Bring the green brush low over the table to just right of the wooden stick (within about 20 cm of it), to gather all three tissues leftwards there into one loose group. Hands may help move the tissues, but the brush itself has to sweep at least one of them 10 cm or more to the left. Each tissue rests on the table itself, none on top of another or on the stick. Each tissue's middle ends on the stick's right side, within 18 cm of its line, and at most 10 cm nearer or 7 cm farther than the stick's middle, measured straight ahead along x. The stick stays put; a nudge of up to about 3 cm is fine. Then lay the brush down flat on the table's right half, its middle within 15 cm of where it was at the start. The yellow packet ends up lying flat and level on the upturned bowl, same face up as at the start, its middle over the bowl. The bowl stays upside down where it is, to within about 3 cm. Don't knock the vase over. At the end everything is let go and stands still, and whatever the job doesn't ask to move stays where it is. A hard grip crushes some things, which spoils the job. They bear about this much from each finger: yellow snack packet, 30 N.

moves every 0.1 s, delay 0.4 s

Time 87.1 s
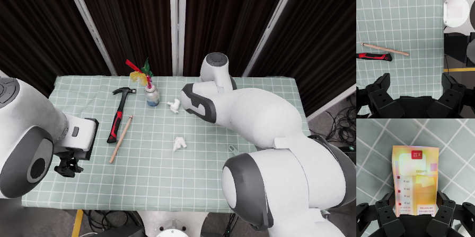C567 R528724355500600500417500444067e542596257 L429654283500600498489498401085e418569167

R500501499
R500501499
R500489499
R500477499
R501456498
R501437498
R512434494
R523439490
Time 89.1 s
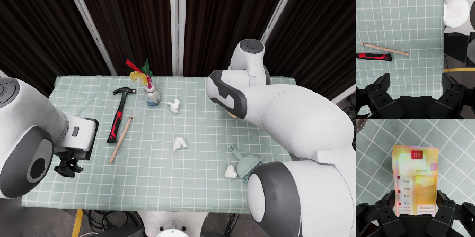C567 R554708352503600499418502443067e550587249 L429654283500600498489498401085e418569167

R531488486501502503500
R533488487501502504500
R537488487502502504500
R529488488502502504500
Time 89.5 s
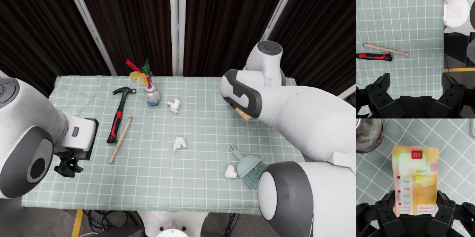C567 R567707349503600498418501443067e553586248 L429654283500600498489498401085e418569167

R531488488502502503500
R532488488502501503500
R536488487502501503500
R529488489502501503500
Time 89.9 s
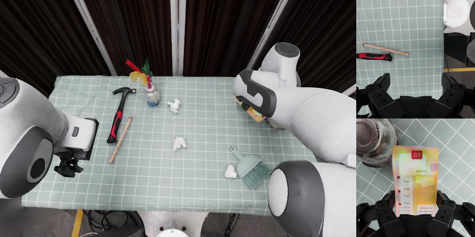C567 R577707347503600498418501443067e557585247 L429654283500600498489498401085e418569167

R531488490502502503500
R533488491502502503500
R534488492502502503500
R529489494502501504500
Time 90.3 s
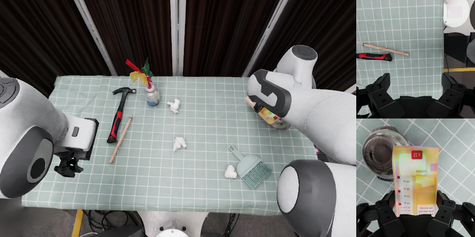C567 R590707344503600498418501443067e561585246 L429654283500600498489498401085e418569167

R524491496502501504500
R519494497502501504500
R515496499502502503500
R512498500501502503500
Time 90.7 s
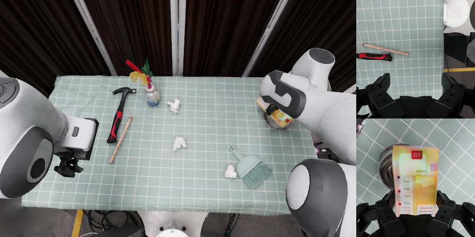C567 R602707341503600498418501443067e564585245 L429654283500600498489498401085e418569167

R509498501501502503500
R505499503502502503500
R502501503502502503500
R500502503502501503500
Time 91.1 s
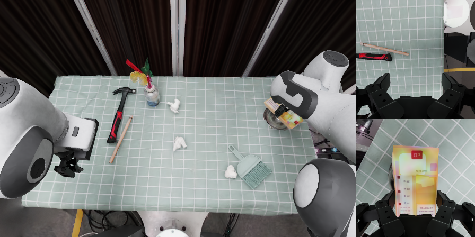C567 R609707339503600498418501443067e567586244 L429654283500600498489498401085e418569167

R500503504502501503500
R500503504502502503500
R500500504503502503500
R500497504503502503500
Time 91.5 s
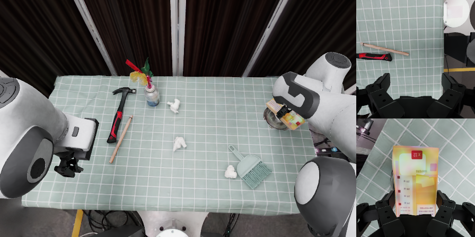C567 R611708338503600498418501443067e568587245 L429654283500600498489498401085e418569167

R500495504503502503500
R499493504502502503500
R499493504502502503500
R499493504502502503500
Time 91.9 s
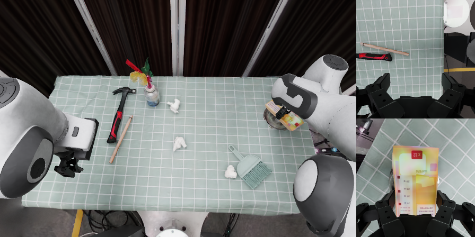C567 R611711338502600497418500443067e568588246 L429654283500600498489498401085e418569167

R499494502502502503500
R499496501
R498497499
R497498499
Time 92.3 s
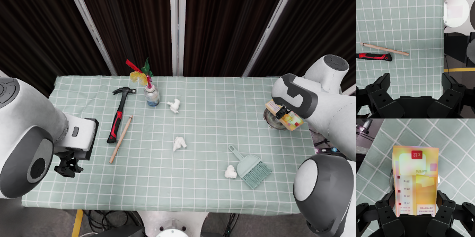C567 R611711339502600498418500443067e569588246 L429654283500600498489498401085e418569167

R497498499
R497498499
R498498498
R499498498
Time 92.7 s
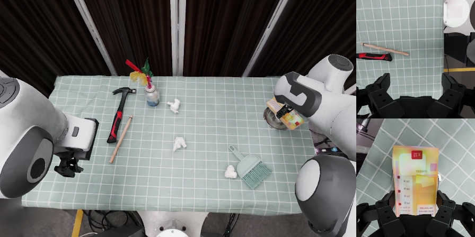C567 R612710339500600500417500444067e569588246 L429654283500600498489498401085e418569167

R500498497
R500499497
R500500497
R499500497
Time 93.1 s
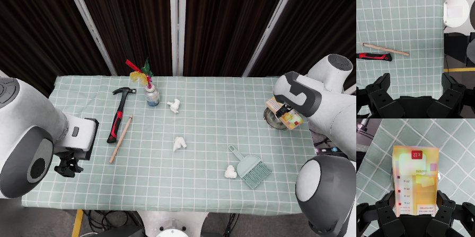C567 R611710340499600500417500444067e569588246 L429654283500600498489498401085e418569167

R499501497
R499500497
R499500498
hold
hold
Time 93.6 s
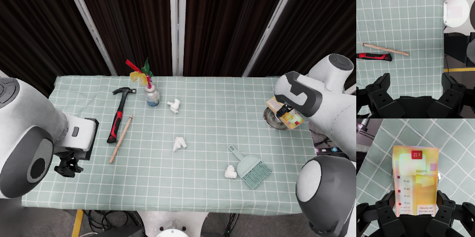C567 R611709340500600500417500444067e569588246 L429654283500600498489498401085e418569167

hold
hold
hold
R500504500
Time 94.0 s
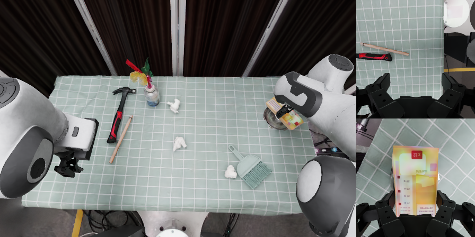C567 R611710339499600500417499444067e569587245 L429654283500600498489498401085e418569167

R500507500
R500509500
R500510502
R501509503
R502508504
R502507505501500499518
R502507506501500499518
R502507506501500499515
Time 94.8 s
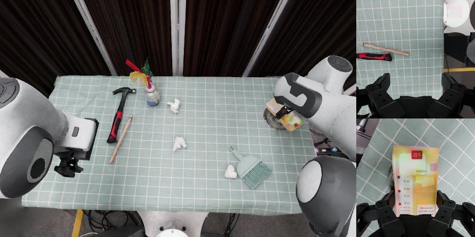C567 R611711338499600499417498444067e569587245 L429654283500600498489498401085e418569167

R502507506501500499507
R502506506
R502504506
R502502505
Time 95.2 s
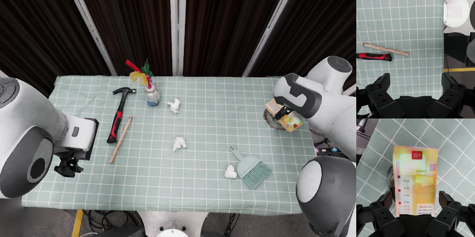C567 R610711338499600499417498444082e569588245 L429654283500600498489498401085e418569167

R501500504
R501499503
hold
hold
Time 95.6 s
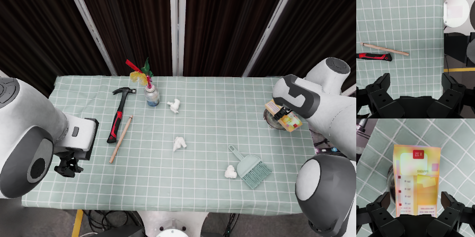C567 R611713338499600499417499444085e569588246 L429654283500600498489498401085e418569167

R500489498
R500478498
R499462496
R496448492
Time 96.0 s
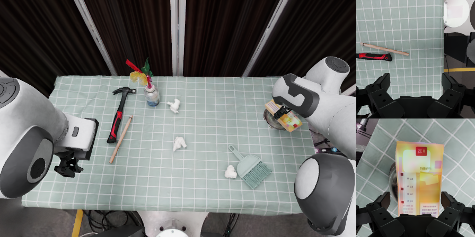C567 R611712340499600500417499444085e569589247 L429654283500600498489498401085e418569167

R485452480496499498500
R476462469494499497500
R467480458492499496500
R462494450491499495500
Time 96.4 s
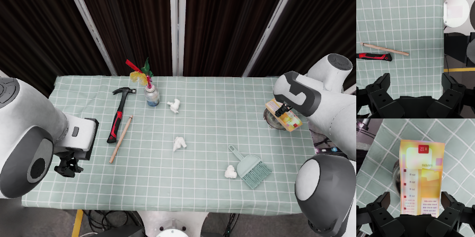C567 R611708341500600501417501444085e569587246 L429654283500600498489498401085e418569167

R462502447490499495500
R464503446491500495462
R466502447492500494462
R467500448492500494465
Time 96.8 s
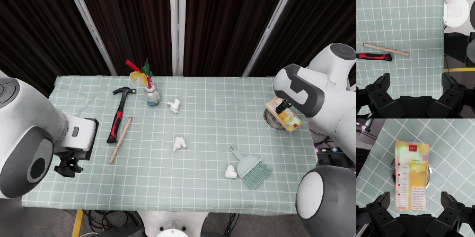C567 R605698338502600499418501443085e565581241 L429654283500600498489498401085e418569167

R477497459495500495474
R477497460495499495484
R476498459495499494493
R472500455494499494500
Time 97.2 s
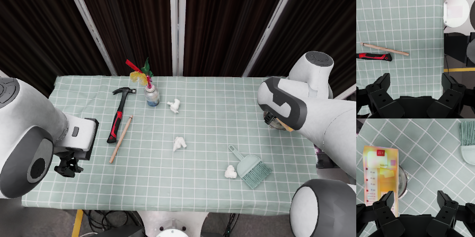C567 R595701329505600492419499442073e560577237 L429654283500600498489498401085e418569167

R478499462495499495500
R477499461495499495500
R476499459495499495500
R472500455494499494500
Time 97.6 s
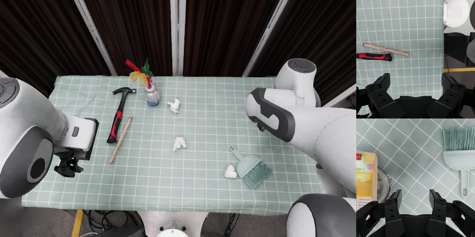C567 R585702320509599486419499441047e556574233 L429654283500600498489498401085e418569167

R478498462495500495500
R476499461495499495500
R476500460494499495500
R476501459494499494500
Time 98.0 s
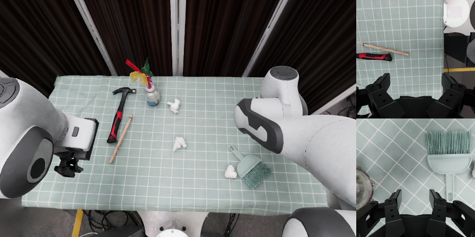C567 R577704312513597482420499440047e553572230 L429654283500600498489498401085e418569167

R481500464494500495500
R487504469495500495500
R493507474496500496500
R496509477497500496500
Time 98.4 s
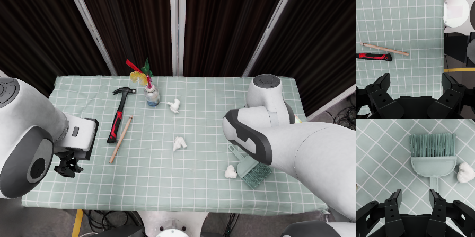C567 R568707305516596478420499439047e550570228 L429654283500600498489498401085e418569167

R497510481497499497500
R498508485498499497500
R499509489
R500510491
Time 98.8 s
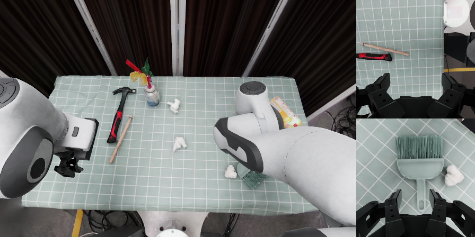C567 R563709300518595475420499439047e548570227 L429654283500600498489498401085e418569167

R501511492
R501512493
R501512493
R502509493
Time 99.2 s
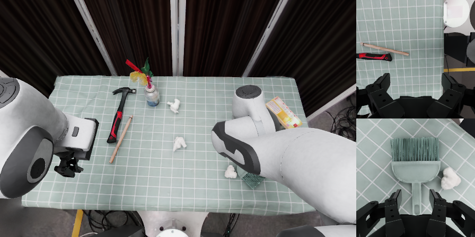C567 R562711297519594473421498439047e548570228 L429654283500600498489498401085e418569167

R502506493
R502503494
R502501494
R501501494
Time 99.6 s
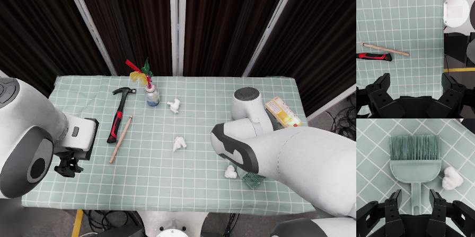C567 R561714297519594473421498439047e548571229 L429654283500600498489498401085e418569167

R500500495
R500499497
R500498499
R500497500
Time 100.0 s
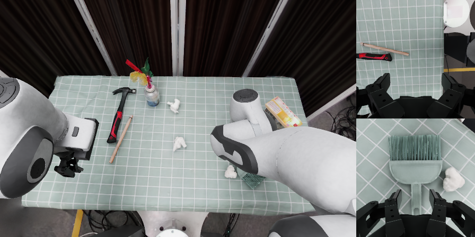C567 R562716296520594472421499439047e548572230 L429654283500600498489498401085e418569167

R500497500
R500497499
R500498499
hold
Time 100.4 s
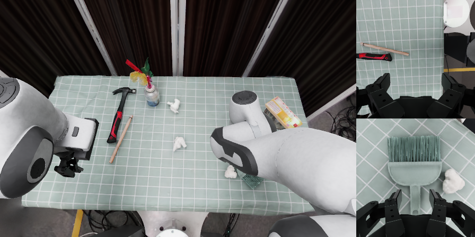C567 R562716295521594472421500439047e548572230 L429654283500600498489498401085e418569167

hold
hold
hold
R500511501
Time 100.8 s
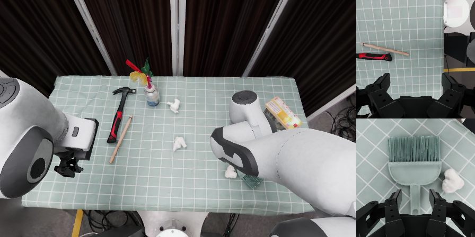C567 R562715295521594473421500439047e548571230 L429654283500600498489498401085e418569167

R499521503500499500500
R499528504
R499533504
R500528504
R500521505
R501513506
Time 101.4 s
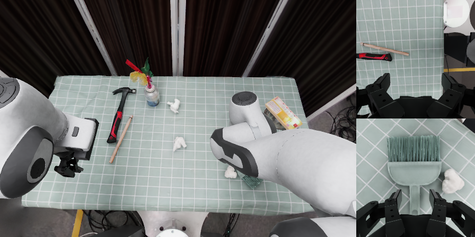C567 R562717295521594473421500438047e548572230 L429654283500600498489498401085e418569167

R502508508
R502506508
R502506508
R502506508500499500460
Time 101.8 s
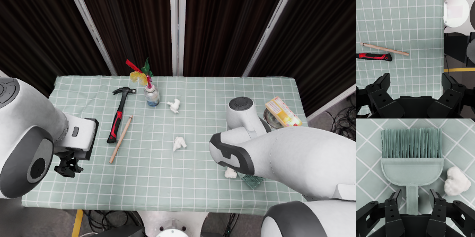C567 R561723294521594473422500438047e548574234 L429654283500600498489498401085e418569167

R502506507500500500460
R502505505500500500460
R502504503500500500465
R502503501500500500474
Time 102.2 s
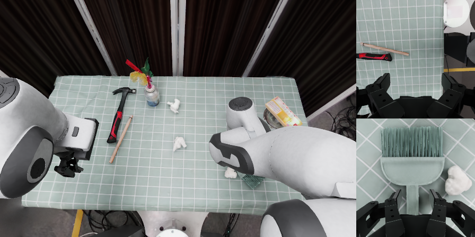C567 R561724295521594473422500438046e548575235 L429654283500600498489498401085e418569167

R502502500499500500479
R502502499499500500479
R502502499499500500479
R502502499
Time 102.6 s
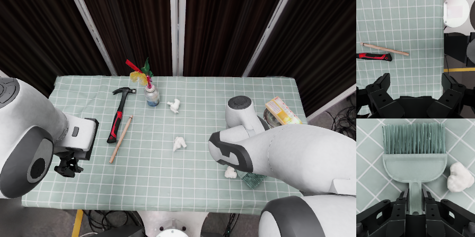C567 R561724296521594473422500438021e548575236 L429654283500600498489498401085e418569167

R502502499
R502502499
R502502499
R502491499
R502480499
R501461498501499502490
R498444495503498504490
R495438490507496509490
R491438483511495514490
R488448475513494518490
